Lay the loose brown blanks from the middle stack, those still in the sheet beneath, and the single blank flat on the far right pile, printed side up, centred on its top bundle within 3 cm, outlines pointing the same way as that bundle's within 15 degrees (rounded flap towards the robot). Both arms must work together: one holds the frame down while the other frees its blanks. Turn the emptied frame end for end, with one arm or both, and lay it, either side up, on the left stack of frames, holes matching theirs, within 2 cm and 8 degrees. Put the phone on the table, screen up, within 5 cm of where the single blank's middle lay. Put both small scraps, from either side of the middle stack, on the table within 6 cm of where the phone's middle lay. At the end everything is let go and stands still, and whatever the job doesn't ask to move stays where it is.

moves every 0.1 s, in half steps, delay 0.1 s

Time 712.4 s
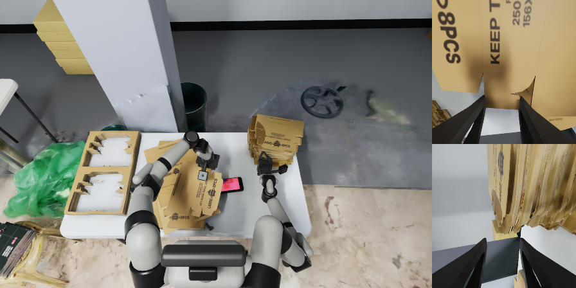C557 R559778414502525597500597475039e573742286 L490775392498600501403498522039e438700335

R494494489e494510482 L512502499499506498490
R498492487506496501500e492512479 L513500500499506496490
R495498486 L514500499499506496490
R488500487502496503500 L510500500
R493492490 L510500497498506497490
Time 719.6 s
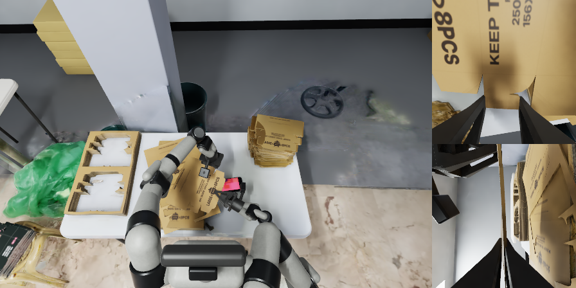C557 R497775361416500554500600500003e576743265 L494774394500600500406500534039e447698338

L499500498500500500510
L503498500500500500507
hold
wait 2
L502488499
L500476500
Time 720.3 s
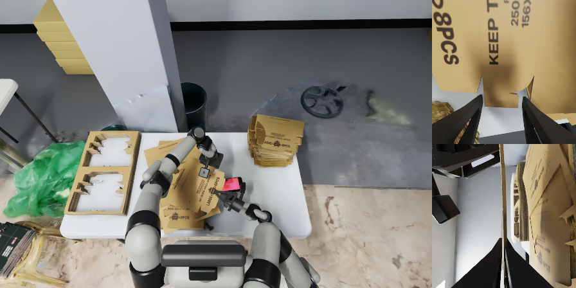C557 R497775361416500554500600500003e576743265 L494774395500600500406500534048e447698338

L501468502
L499464506
L501468504
L500470503
L500468503
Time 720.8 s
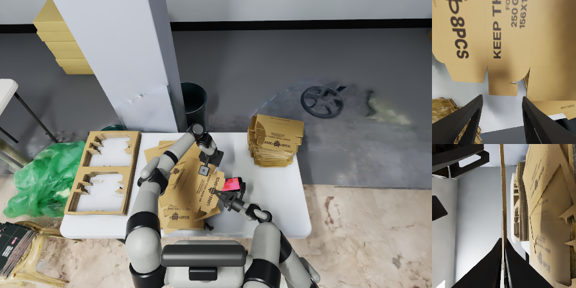C557 R497775361416500554500600500003e576743265 L494768394499600500406500534048e446693338

L500466503
L501466504
L500472503
R508494507500506500498 L498474501e496470498
R516488515498510501498 L496476501e493470498
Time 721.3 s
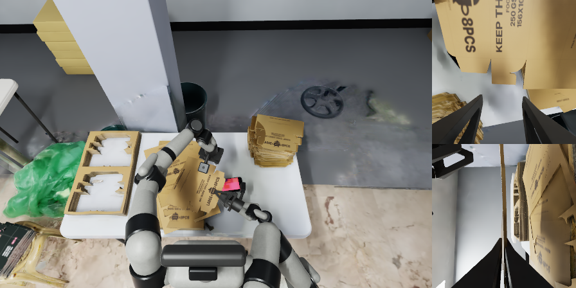C557 R497775361416500554500600500003e576743265 L494762394499600500406500534048e445688338

R520482520498510501498 L498472501
R523482521499510498498 L497474500499496496500
R519482518499510498498 L496478498
R519482516498510501498 L495482496500498497460
R519486516497510500498 L492486496500498497460
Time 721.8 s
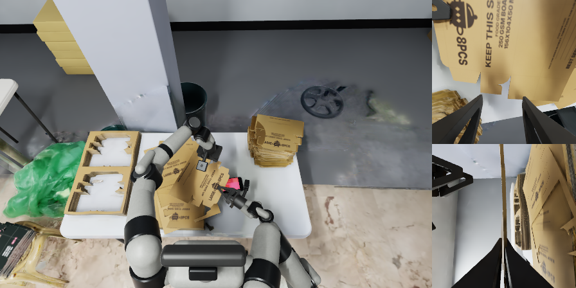C557 R502771366420501561500600498003e576743264 L492756394500600500406500533041e443683337

R522484519499512498498 L489488496500498497467
R522482519499512498498 L488488497500498497487
R520484517498510501498 L492488496
R520484517498510501498 L489492496500496497500
R522482519499510498498 L487496492
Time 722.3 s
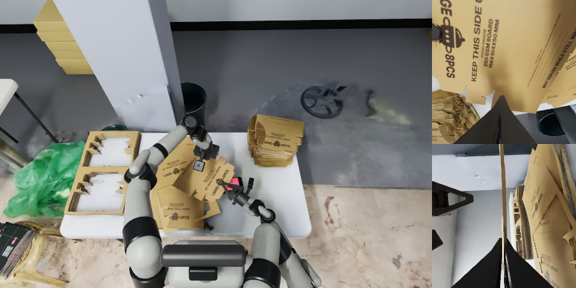C557 R506768370426503567501600496003e576743262 L489754393500600500405500532000e439681336

R522480519499510498498 L481498492500496497500
R522480519498510501498 L483498490499496496500
R519484516498510501498 L487498492498496494500
R518482517499510498498 L486502491498496494500
R519480518499512498498 L483506488498496494500
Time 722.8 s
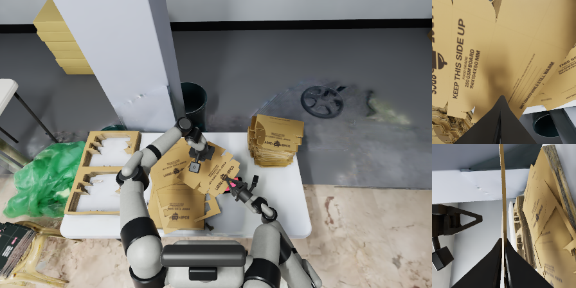C557 R511765374431505573501600494003e576743262 L485754391501600501405501530000e434680335

R521478522500512500498 L480508487498496494500e474494489
R523480521498512501498 L478512487496494495500
R520482517498510501498 L480508490
R519478518500510500498 L481506492499496496500
R520480520500510500498 L482508489501496494500
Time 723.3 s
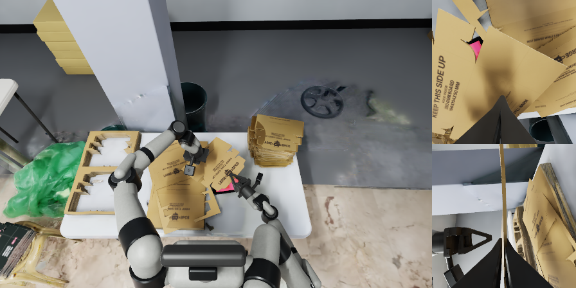C557 R516762378439508579502600491003e575744262 L479756388503600499404503526000e428679332

R521478522498512501498 L476512488501494494500
R522476523498512501498 L473514487499494496500
R518474521501510502498 L477512489
R521476522502510499498 L480512490498496497500
R522478519500510500498 L479512488499496496500
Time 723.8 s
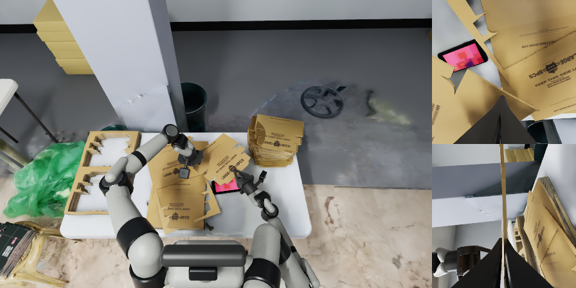C557 R521759383446511584501599488003e574745262 L473757386506600499403506523000e421679329

R523476521500510500498 L476512488499496496500
R522476523502512499498e508494511 L473512487499494496500
R518478521502510499498e511492512 L479512488499496496500
R516480518500508500498 L479512488500496497500
R514484515500508500498 L479512488499496496500
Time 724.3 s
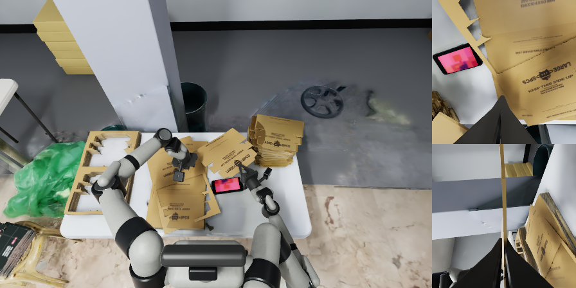C557 R527756387455512588501599487003e575744264 L467760384508600499402508519000e416680325

R518484517500510500498 L478512487499496496500
R517480520500510500498 L473514487498496497500
R515480516500508500498e511492514 L480510490499496496500
R515482516503508500498e512490513 L480510490499496496500
R515486516502508499498 L479510488499496496500
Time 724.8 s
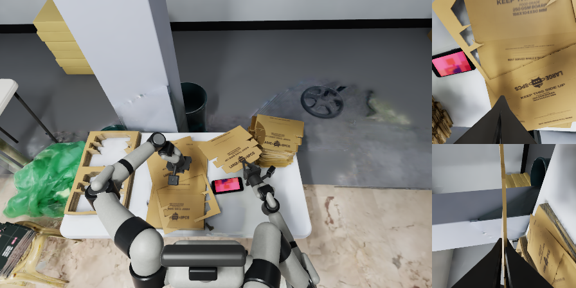C557 R531754391462514592501599485003e575744266 L461763381510599499402510516000e412681322

R515488516500508500498 L477512489499494496500
R518488517500510500498 L477512489499494496500e477512482
R518490517500510500498 L480508490e480512483
R518494517500510500498e511490514 L478512487500498497500
R516494518500508500498e515488516 L475512486499498498500
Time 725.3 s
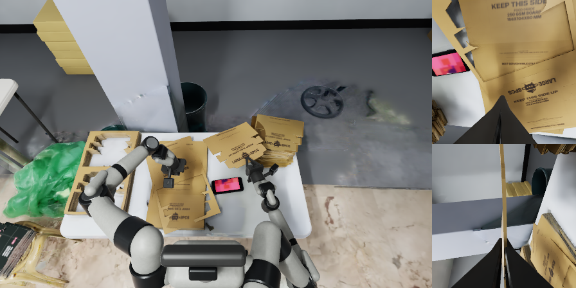C557 R535751395470514594499599485003e575744268 L455765379512599499401512512000e407682319

R519496518500508497498 L476510488499496496500
R520494517500510497498 L477508489499496496500
R515496514499508498498 L480508490499496496500
R519498516500510500498 L480510490499496496500
R523498521500512500498e509492518 L480508490501496494500
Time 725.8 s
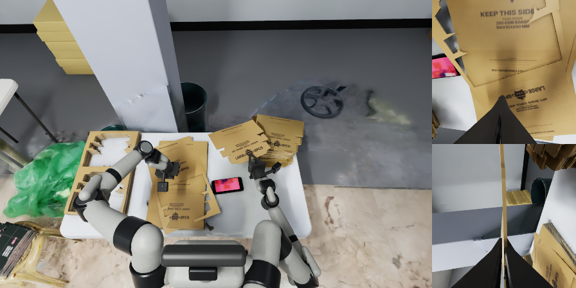C557 R539750398476515596499599485003e577743271 L449768376513599498401514509000e404683315

R526500521499512498498e512488519 L477510489499496496500
R523496521500510497498 L476510491500494497500
R522496519502510499498 L481508492
R520500517502510499498 L478508491499496496500
R523500518502512499498e505494516 L480510490501496494500
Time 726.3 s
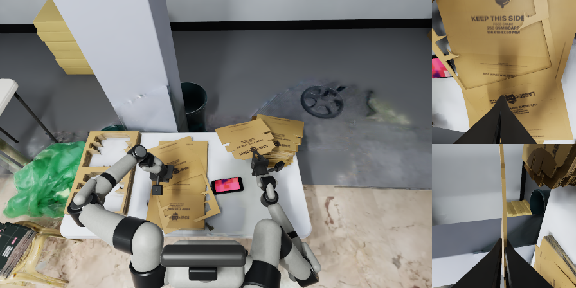C557 R545751402485516598498599484003e577742274 L443771374515599498401515505000e401683312

R524502519502512499498e507490520 L477510489499496496500
R524500522502512496498 L475512486499496496500
R524500519500510497498 L481508492
R522500516502510499498 L474510489500496497500
R523502518502512499498 L480508490499496496500
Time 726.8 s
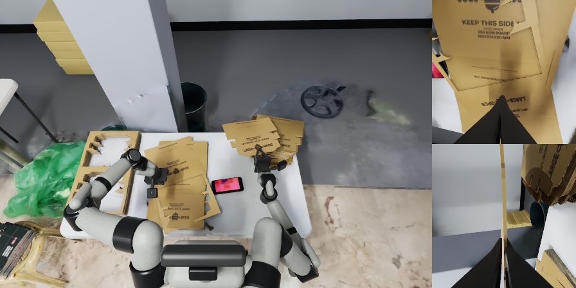C557 R551752407496516599498599484003e577741278 L436774371518598498402518501000e399684309

R524508519502512499498 L478510491499494496500
R522506519503512498498e502494519 L476510491499494496500
R520502517503510498498e506492518 L478510491
R520502517503510498498 L477508492500496497500
R526506518503512498498 L477508492501496494500
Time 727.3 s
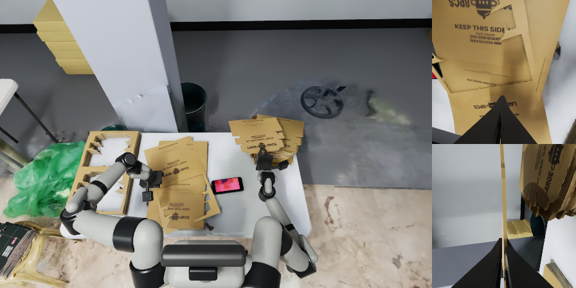C557 R556755410505516599497599485003e576742282 L431776368520598498402520498000e397684306

R523510518503512498498 L473510490500494497500
R519508516503510498498 L472512489500494497500
R519504516503510498498 L477510492500496497500e489510486
R520504517503510498498 L478510491499496496500
R520506517506510498498 L481512484498496497500
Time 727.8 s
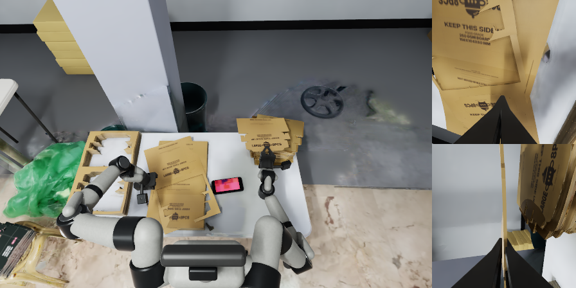C557 R562758414515515598497599485003e574743285 L424778368522598500403522494000e395685303

R523508518506510498498 L481514482
R522508516503510498498e492498519 L478512487499498496500
R519506516503510498498 L480510490499496496500
R519502518503510498498 L480512493
R520506517503512498498 L480512493500496497500
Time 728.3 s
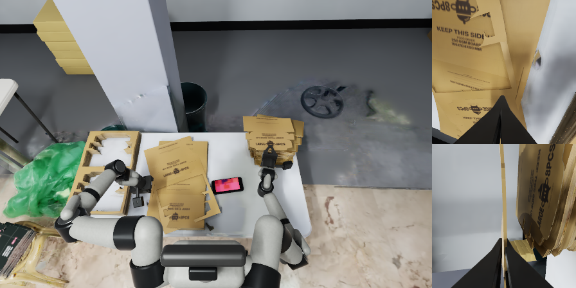C557 R568762417524513596497599487003e571743288 L420781364524597499403524492000e393686301

R520508517505512496498 L481514492
R520508517503510498498 L480514493500496497500
R519506516503508498498 L482512496
R518504517505510496498 L482516496500496497500
R520506517505510496498 L482520496
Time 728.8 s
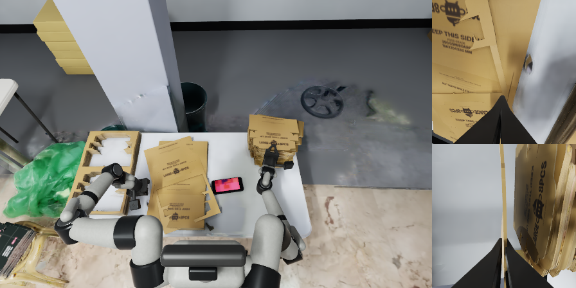C557 R573766421532512594497599489003e567744293 L416784362525597499404525490000e393688300

R520508520503510498498 L482524493499496498500
R520506520503510498498 L486526495500496497500
R515500516504508499498 L492518499
R511500514504504499498 L502522499
R512506516503504498498 L504526502
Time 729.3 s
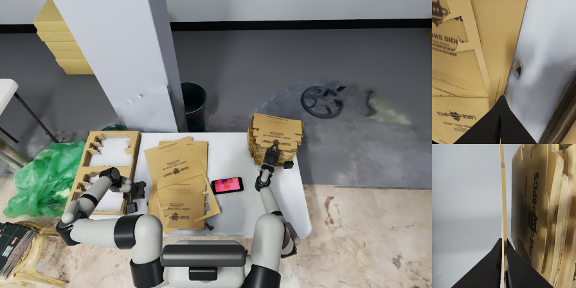C557 R576769424539510592497599490003e563744298 L411789360525597500404525487000e393691300

R516510518503504498498e476502521 L504530502
R513508520503504498498e473502520 L504532502499498496500
R509504518 L504526502
R503506518 L507526502
R508506517 L507528502
